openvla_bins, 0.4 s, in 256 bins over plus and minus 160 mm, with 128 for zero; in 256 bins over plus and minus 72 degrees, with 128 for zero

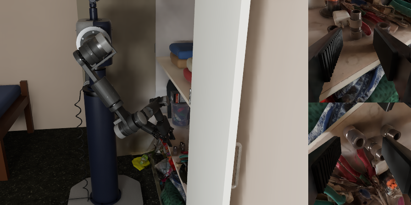R 111 247 1910, 36 73 59, 37 -69 62, 48. L 96 240 1990, 84 47 -28, -45 30 -84, 36. Camera 977, 0 -94 -34

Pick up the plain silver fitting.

140 148 138 118 122 142 170 128 128 128 128 128 128 131
